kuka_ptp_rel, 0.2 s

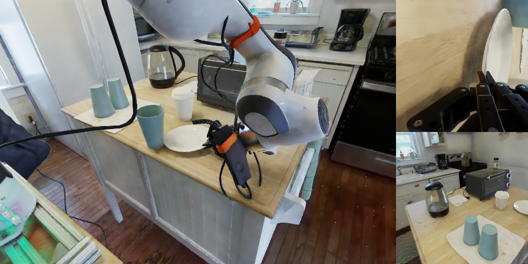R joints -52 49 2 -90 37 95 -58, 459 -295 24, 12 82 -56, 9 56 83, 4. Camera 11 -564 405, 70 47 -53, 54 -84 -3

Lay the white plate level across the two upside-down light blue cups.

PTP_REL {A1 -0.81, A2 0.37, A3 0.41, A4 2.01, A5 0.90, A6 -3.83, A7 0.95}
GRIP(0.0)
